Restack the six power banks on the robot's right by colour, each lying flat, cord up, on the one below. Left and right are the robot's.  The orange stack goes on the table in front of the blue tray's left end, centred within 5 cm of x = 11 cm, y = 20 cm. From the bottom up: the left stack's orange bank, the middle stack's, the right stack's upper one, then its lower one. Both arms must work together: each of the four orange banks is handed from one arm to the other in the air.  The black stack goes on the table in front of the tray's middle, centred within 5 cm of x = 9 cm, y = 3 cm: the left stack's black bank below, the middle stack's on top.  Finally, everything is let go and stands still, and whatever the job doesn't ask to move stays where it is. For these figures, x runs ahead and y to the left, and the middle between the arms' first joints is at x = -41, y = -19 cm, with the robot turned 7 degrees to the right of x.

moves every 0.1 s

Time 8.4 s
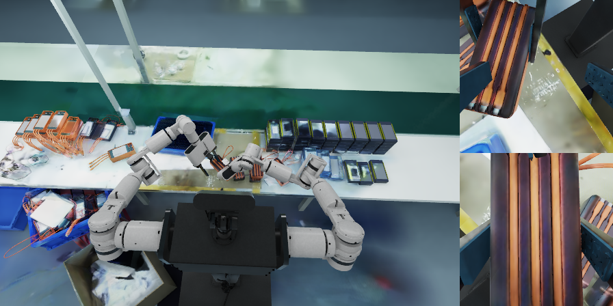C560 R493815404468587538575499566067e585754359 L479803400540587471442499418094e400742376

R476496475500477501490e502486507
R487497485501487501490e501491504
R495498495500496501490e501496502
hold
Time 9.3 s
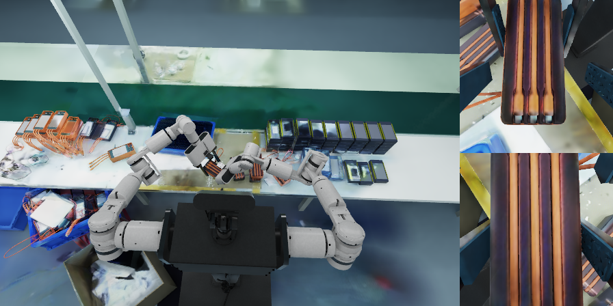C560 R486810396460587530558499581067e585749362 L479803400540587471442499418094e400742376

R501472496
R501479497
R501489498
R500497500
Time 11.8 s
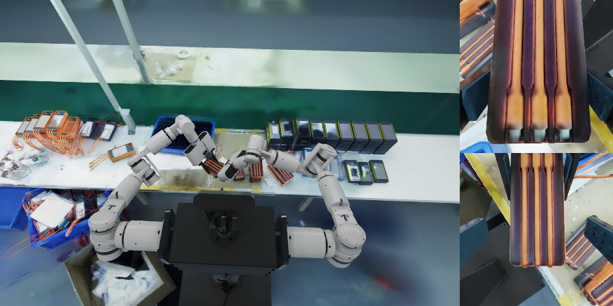C560 R490791392459586530558499582094e589739365 L477804401542586471443500418068e397745375

L457521512496490496490e467524488
L434531515495486495490e453532479
L413538514496483496490e443535470
L396541510497480498490e438533461
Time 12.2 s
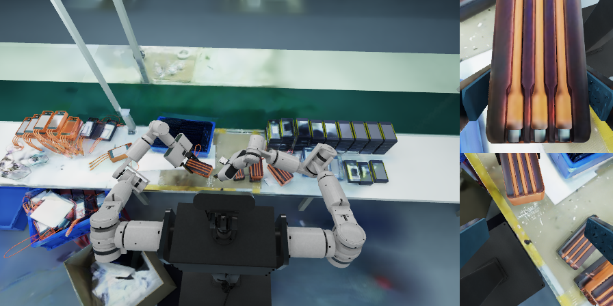C560 R490791392459586530558499582094e589739365 L447817408553582477462498407068e377757366

L384540503498480500490e438528454
L379536494500481503490e441520451
L383527487501483506490e447512451
L396518484502486507490e457504457
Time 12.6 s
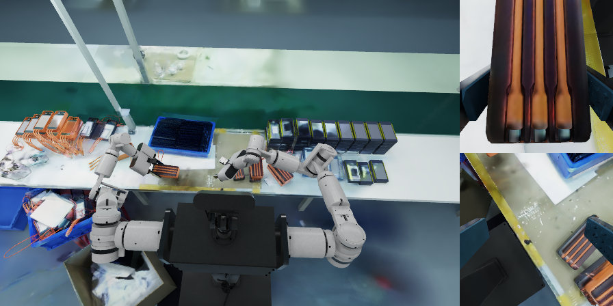C560 R490791392459586530558499582094e589739365 L398831407553584491488497401068e354765348

L420511484502490506490e469501466
L452504490501494504490e482499480
L483501496e493499493
L497500499
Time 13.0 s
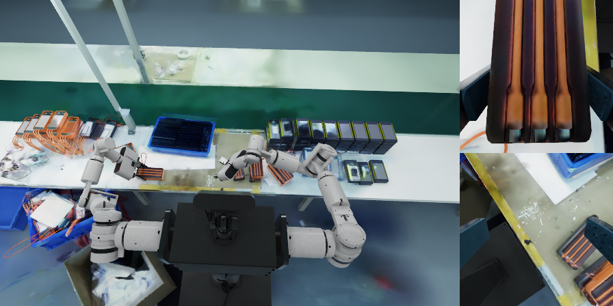C560 R490791392459586530558499582094e589739365 L381832405550587496495498400068e346765340

hold
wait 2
R504503504500503500500e501503499
R515510514499511500500e505512497
R530520526498520500500e510523494
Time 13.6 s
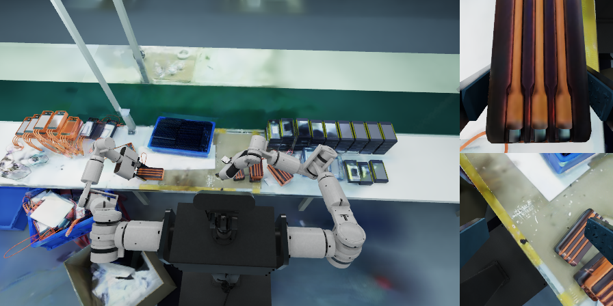C560 R495794395462586533567501575094e591743364 L381832405550587496495498400068e346765340

R545528534498529500500e515531490
R558533537499535499500e517536486
R567535535500537499500e518537483
R571535529500537499500e519535481
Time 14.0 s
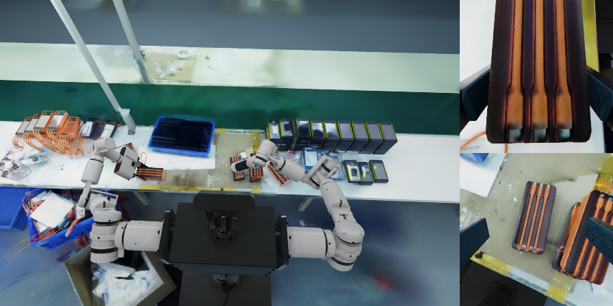C560 R520808409483587547595501531094e597757358 L381832405550587496495498400068e346765340

R568531521501534499500e517531482
R556523512501527499500e514524484
R535514506501516499500e509514490
R513506502501506500500e504505496
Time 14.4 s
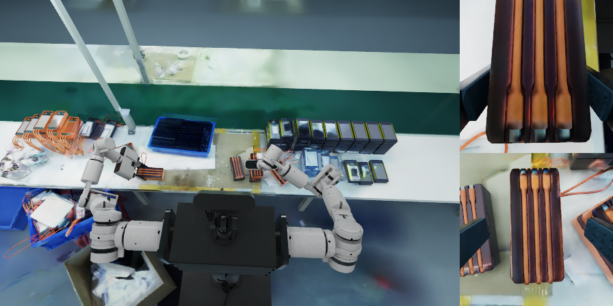C560 R540816414501586550600500499094e601765353 L381832405550587496495498400068e346765340

R502501500
hold
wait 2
R500506500500498500500 L499505500
R500512500499497500500 L499509500
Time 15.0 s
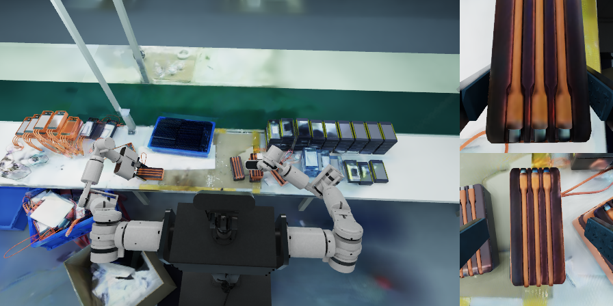C560 R540817414500586551600501499094e602766352 L381833405550587497495499400068e346765340

R501509500 L499506500
R500509500 L500504500
R500512500 L500505500
R500515500 L500505500
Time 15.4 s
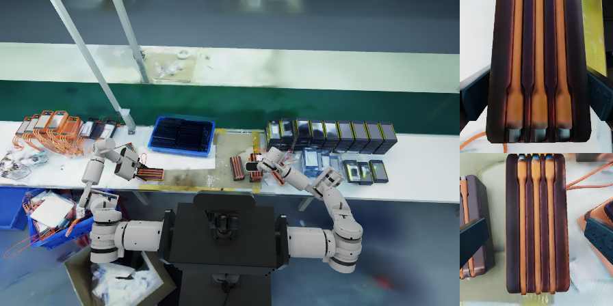C560 R540822414499587550600501501094e603768351 L381835405550587497496499400068e347766340

R500512500 L500504501
R500511499 L500504501
R500512500 L500504500
R500511500 L500504500
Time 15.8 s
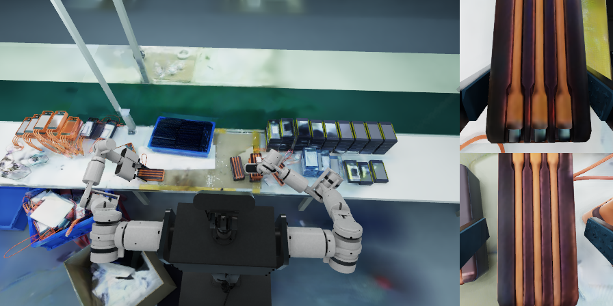C560 R540827414499587550600501501094e603770349 L381837405550587497496499400068e347766340

R500508500 L500503500
R500504500500499500460 L500501500500500500527
R500501500500499500460 L499500500500500500527
R500501500500500500460 L500500500500500500522
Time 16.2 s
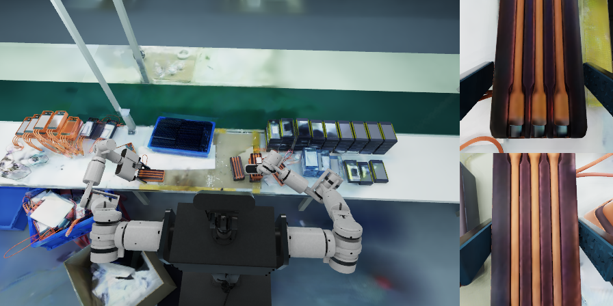C560 R540829414499586550600501501070e603770349 L381837405550587497495499400085e347766340

R500500500500500500460 L500500500500500500509
R500500499500500500460
R500500499500500500460
R500500500500500500460
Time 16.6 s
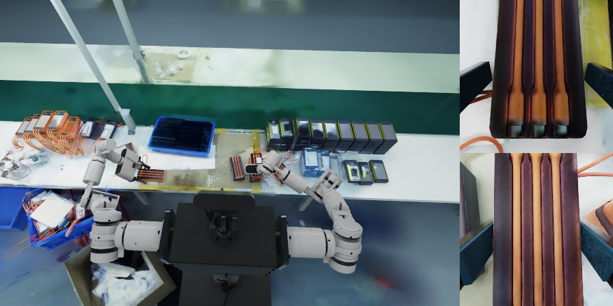C560 R540829414499586550600501501067e603770349 L381837405550587497495499400094e347766340

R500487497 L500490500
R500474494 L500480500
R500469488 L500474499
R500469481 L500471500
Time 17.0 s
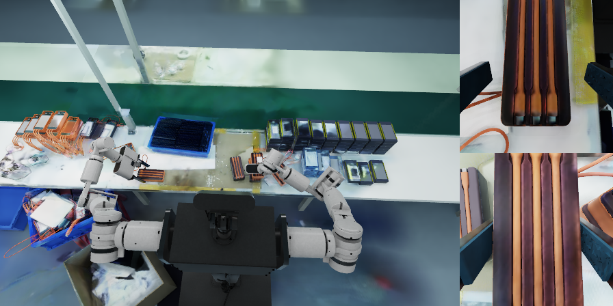C560 R540819409499587550600500501066e604768351 L381829404550587496495498400094e346764340

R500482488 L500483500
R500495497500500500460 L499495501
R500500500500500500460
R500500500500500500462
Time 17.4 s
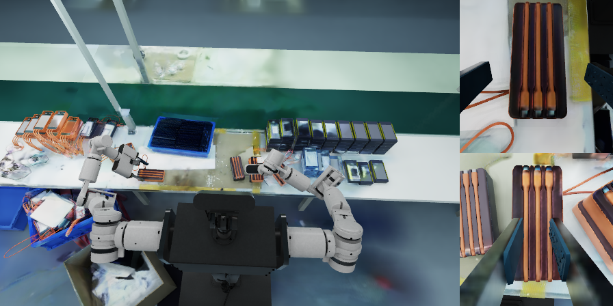C560 R540816407499587550600501502018e604767351 L381826405550587497495499400094e345763341

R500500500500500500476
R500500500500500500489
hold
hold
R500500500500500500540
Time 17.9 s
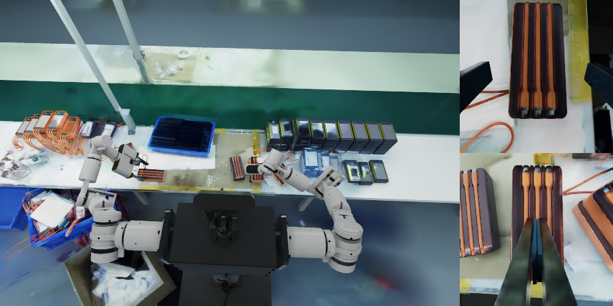C560 R540816407499587550600501502004e604767351 L381826405550587497495499400094e345763341

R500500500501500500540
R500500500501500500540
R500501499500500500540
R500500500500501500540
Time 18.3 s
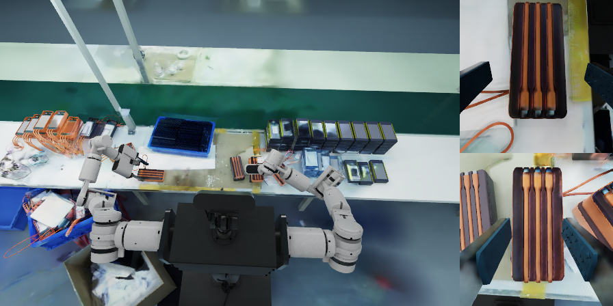C560 R540816407499586550600501501055e604767351 L381826405550587497495499400094e345763341

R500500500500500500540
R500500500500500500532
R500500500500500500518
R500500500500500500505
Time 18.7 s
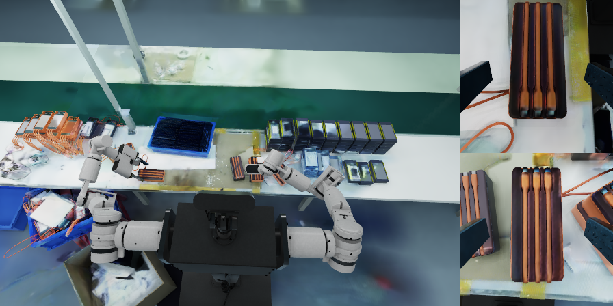C560 R540816408499586550600501501094e604767351 L381826405550587497495499400094e345763341

hold
hold
R500506501
R500512502
R500510501
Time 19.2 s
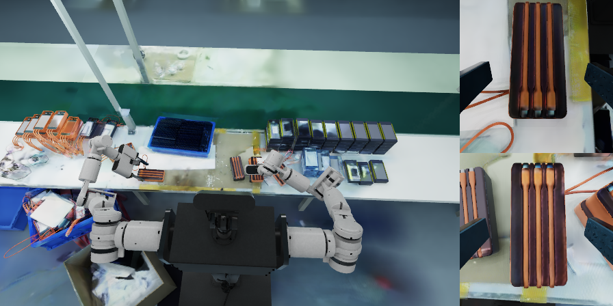C560 R540819408499586550600501501094e604768350 L381826405550587497495499400094e345763341

R500510500
R500513500
R500514500
R500512500
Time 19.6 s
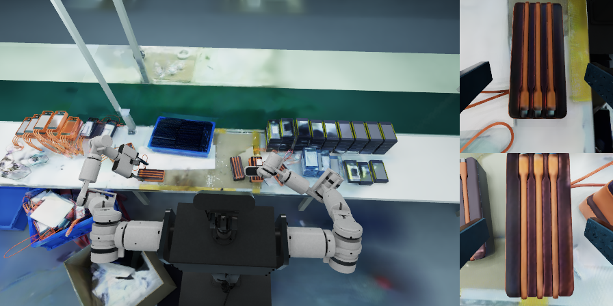C560 R540824408499586550600501501094e604770349 L381826405550587497495499400094e345763341

R501512500
R501513500
R500511500e501500500
R500508500e500498501
